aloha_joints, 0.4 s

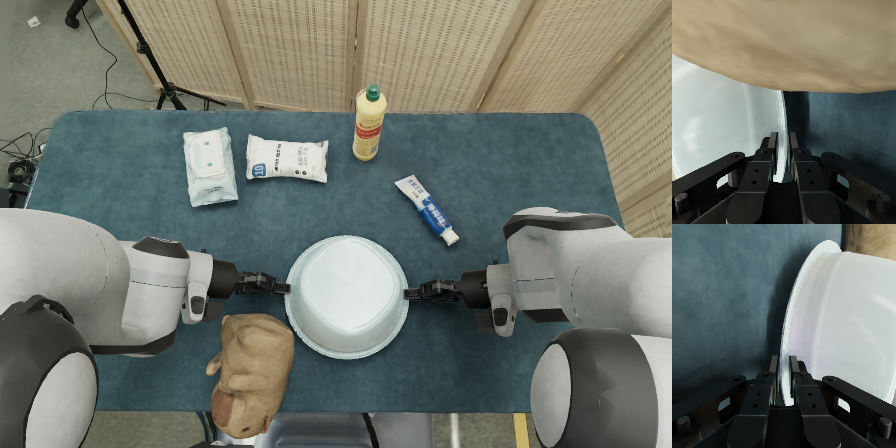R joints 4 29 -18 -135 72 109 61, 421 -174 29, -2 85 -53, -1 53 85, 9. L joints -3 25 7 -140 -81 118 -151, 414 107 33, 3 -85 -53, -2 53 -85, 9. Camera 243 -10 852, 37 1 -93, 6 -100 1
[-0.047, 0.442, 0.114, -2.450, -1.413, 2.057, -2.637, 0.11, 0.074, 0.514, -0.309, -2.352, 1.252, 1.904, 1.059, 0.11]

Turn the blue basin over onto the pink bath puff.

[-0.039, 0.446, 0.119, -2.447, -1.395, 2.051, -2.638, 0.24, 0.068, 0.513, -0.315, -2.350, 1.242, 1.896, 1.059, 0.23]
